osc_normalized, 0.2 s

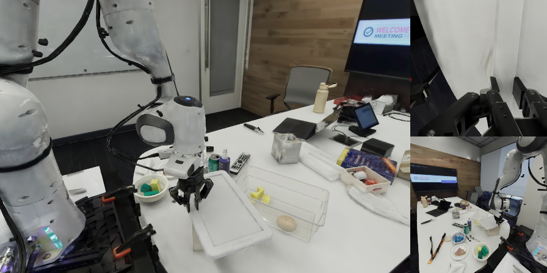R 359 -73 161, 0 0 -100, 98 -18 0, 23. Camera 138 -520 655, 46 77 -45, 86 -51 0

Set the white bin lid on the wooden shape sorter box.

[0.004, -0.001, -0.004, 0.000, 0.000, 0.000, 1.00]
